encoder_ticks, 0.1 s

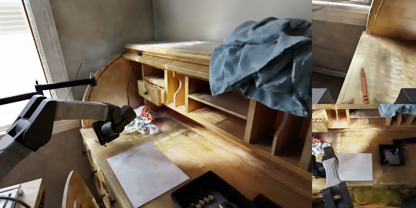R joints 19 152 128 -53 -60 -76, 467 290 36, -17 85 -49, 98 20 1, 36. Camera 292 -462 512, 48 78 -39, 83 -55 -7
2261,3778,3500,1450,1371,1183,36

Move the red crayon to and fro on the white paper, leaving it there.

2284,3739,3447,1566,1387,1273,37
